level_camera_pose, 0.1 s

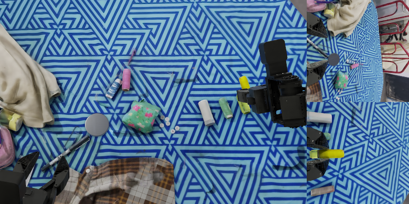R 241 1021 396, -13 88 45, 97 3 23, 20. L -224 913 201, 14 57 81, 99 0 -17, 50. Camera 1098, 0 94 34, 100 0 0
R560755349487588545597503523020 L444728300514557581599500483050

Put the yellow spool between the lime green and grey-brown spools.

R569758348487588545597502524008
